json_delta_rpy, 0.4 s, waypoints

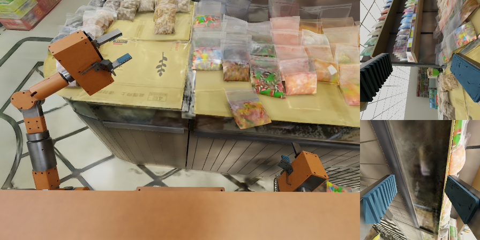R 298 -405 -26, 89 -26 -37, 34 -15 93, 61. L 512 175 263, 62 -78 10, 7 -8 -99, 73. Base. Camera 63 0 575, 53 0 -85, 1 -100 0

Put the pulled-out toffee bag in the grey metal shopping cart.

{"right": {"position": {"x": 45.6, "y": 99.3, "z": 42.6}, "rotation": {"roll": -6.3, "pitch": -9.8, "yaw": 30.8}, "grip": 0.68}, "left": {"position": {"x": 0.0, "y": 0.0, "z": 0.1}}, "base": {"forward": 0.0, "left": 0.0, "turn_left": 0.1}}
